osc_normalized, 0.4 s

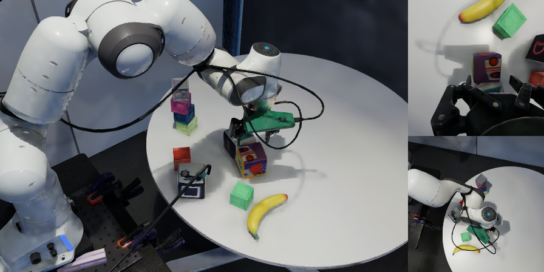R 609 -76 112, -1 2 -100, -89 45 2, 88. Camera -54 -715 1064, 42 56 -71, 80 -60 0

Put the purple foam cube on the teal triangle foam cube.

[-0.002, -0.015, -0.060, 0.001, -0.007, 0.015, -0.99]
